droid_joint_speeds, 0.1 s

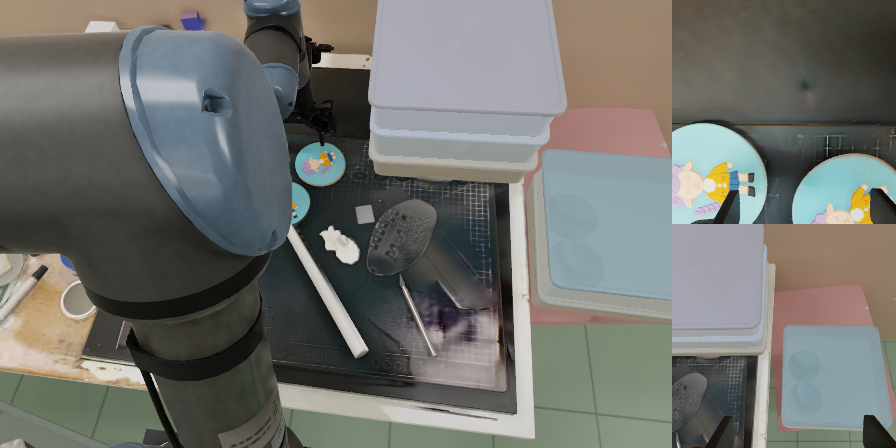R joints -73 -54 -111 -77 82 15, 376 -313 434, 49 0 -87, -1 -100 0, 87. L joints -84 -116 -103 -51 90 5, 603 176 40, 0 0 -100, 0 -100 0, 87. Camera 59 0 757, 46 11 -88, 12 -99 -6

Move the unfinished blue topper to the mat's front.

[0.00, 0.00, 0.00, 0.00, 0.00, 0.00, 0.00, 0.00, 0.00, 0.00, 0.00, 0.00, 0.00, 0.00]
